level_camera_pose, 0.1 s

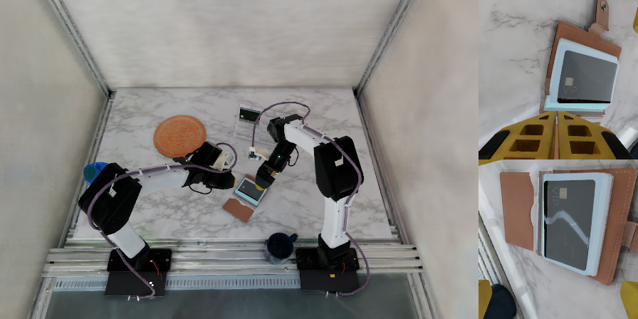R 94 886 427, -40 82 -41, 40 56 73, 92. L -22 901 427, 59 79 15, 79 -53 -30, 0. Camera 954, 1 86 51, 100 -1 0
R523721357460582459540556573092 L494725357559579515579447470000

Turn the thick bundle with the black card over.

R523722354457577453536562570092 L498727355562578512576445465000
